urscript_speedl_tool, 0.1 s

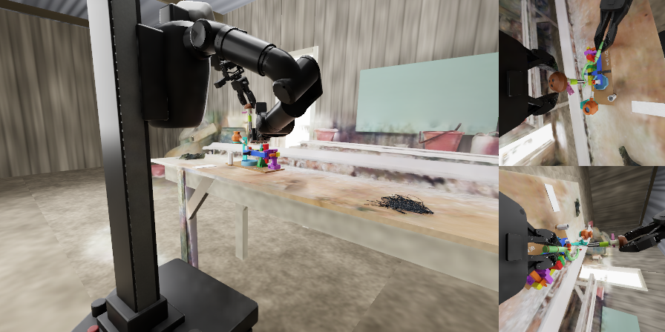R 37 105 1257, -9 28 96, 100 -2 10, 16. L 7 -66 1403, 41 87 28, -57 1 82, 54. Camera 258, 0 18 98, 100 0 0

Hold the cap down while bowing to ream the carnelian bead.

speedl(in_tool([-0.001, -0.019, 0.034, -0.13, -0.02, 0.09]), a=5) # right
rq_move(255) # right
speedl(in_tool([0.000, 0.000, 0.000, 0.00, 0.00, 0.00]), a=5) # left
rq_move(148) # left
